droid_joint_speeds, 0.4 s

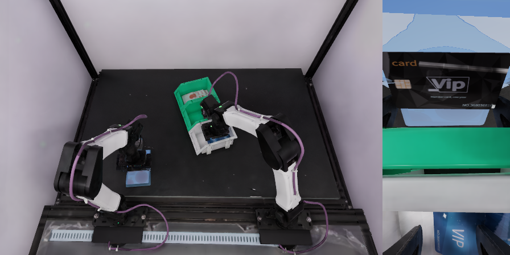R joints 36 118 83 -43 -2 18, 343 -48 40, 15 15 -98, 32 -94 -10, 47. L joints -9 88 43 -52 2 -14, 191 265 27, -14 -2 -99, 9 -100 1, 85. Camera -170 11 970, 51 3 -86, 2 -100 -2

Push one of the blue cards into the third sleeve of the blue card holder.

[0.00, 0.00, 0.01, 0.00, 0.00, 0.00, 0.37, -0.02, -0.09, -0.06, -0.03, 0.00, -0.02, 0.08]
